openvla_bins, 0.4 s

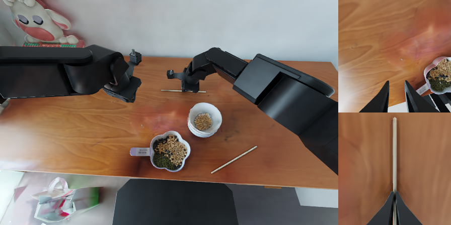R 70 -105 694, -26 37 89, 6 -92 39, 3. L -128 -47 485, 6 37 92, 90 37 -21, 23. Base. Camera 567, 0 -49 -87

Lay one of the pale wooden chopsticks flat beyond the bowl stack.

123 129 127 128 128 127 0 128 128 128 128 128 128 60 128 128 128
